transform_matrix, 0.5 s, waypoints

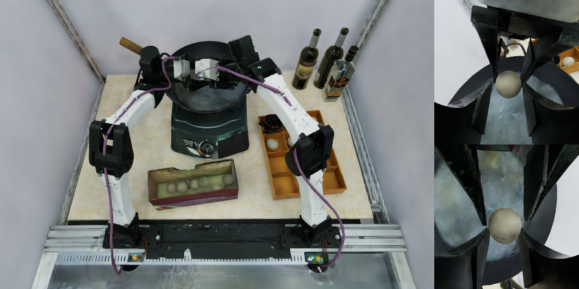R 491 -1 270, 47 67 -58, 79 -3 61, 40. L 483 27 288, 5 -100 1, -88 -5 -46, 47. Camera -154 -25 959, 48 3 -88, 0 -100 -4
right matrix: -0.389 0.795 0.466 0.491 0.745 -0.027 0.667 -0.001 0.543 0.606 -0.581 0.270; gripper: 0.040
left matrix: -0.463 -0.885 0.053 0.483 -0.013 -0.053 -0.998 0.027 0.886 -0.463 0.013 0.288; gripper: 0.047

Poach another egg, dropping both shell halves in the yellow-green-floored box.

right matrix: -0.387 0.793 0.470 0.492 0.745 -0.031 0.666 -0.002 0.543 0.608 -0.579 0.270; gripper: 0.029
left matrix: -0.461 -0.885 0.059 0.482 -0.011 -0.060 -0.998 0.026 0.887 -0.461 0.018 0.287; gripper: 0.030
